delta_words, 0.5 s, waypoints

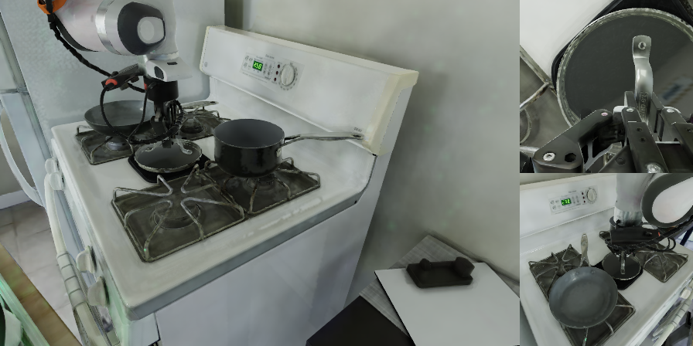R -217 352 698, -1 100 -2, 2 2 100, 17. Camera 417, 3 53 85, 100 -5 0

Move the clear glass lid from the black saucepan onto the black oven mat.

R left 2 down 19 away 1 tipaway 1 close 16
